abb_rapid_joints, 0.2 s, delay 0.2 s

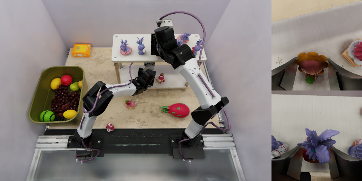R joints 34 97 119 -54 29 16, 400 -117 388, 88 3 -47, 4 -100 2, 47. L joints -51 121 83 5 -32 -18, 412 -75 100, 86 -22 -47, -25 -97 -1, 57. Camera -167 9 954, 49 -1 -87, -1 -100 1
T_ROB_R: MoveAbsJ [34.3,97.2,119.2,-53.6,29.0,15.6], vmax, fine, tool0;
T_ROB_R: g_MoveTo 47.3;
T_ROB_L: MoveAbsJ [-51.1,120.6,82.8,5.2,-32.3,-18.1], vmax, fine, tool0;
T_ROB_L: g_MoveTo 56.7;

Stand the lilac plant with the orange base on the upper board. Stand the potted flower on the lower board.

T_ROB_R: MoveAbsJ [34.3,97.2,119.5,-53.9,29.0,15.6], vmax, fine, tool0;
T_ROB_R: g_MoveTo 70.1;
T_ROB_L: MoveAbsJ [-51.1,120.6,82.9,5.2,-32.3,-18.2], vmax, fine, tool0;
T_ROB_L: g_MoveTo 77.5;
